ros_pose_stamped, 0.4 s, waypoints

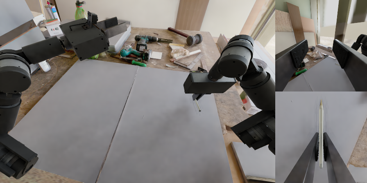R 527 -303 62, 24 -2 -97, -6 -100 0, 7. L 597 24 366, 49 -87 8, -87 -50 0, 50. Base. Head -5 45. Camera 152 -6 526, 68 -5 -73, -7 -100 -1
right_pose: {position: {x: 0.5271, y: -0.3029, z: 0.0618}, orientation: {x: 0.992, y: -0.032, z: 0.122, w: 0.005}}
right_gripper: {position: 0.0070}
left_pose: {position: {x: 0.5967, y: 0.0241, z: 0.3662}, orientation: {x: 0.586, y: -0.339, z: 0.636, w: 0.371}}
left_gripper: {position: 0.0498}
base: {forward: 0.0000, left: 0.0000, turn_left: 0.000}
head: {pan: -0.089, tilt: 0.786}

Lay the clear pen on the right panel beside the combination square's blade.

right_pose: {position: {x: 0.5800, y: -0.3719, z: 0.0595}, orientation: {x: 0.983, y: -0.137, z: 0.124, w: 0.019}}
right_gripper: {position: 0.0000}
left_pose: {position: {x: 0.5968, y: 0.0242, z: 0.3661}, orientation: {x: 0.587, y: -0.339, z: 0.636, w: 0.370}}
left_gripper: {position: 0.0496}
base: {forward: -0.0001, left: 0.0001, turn_left: 0.000}
head: {pan: -0.088, tilt: 0.784}
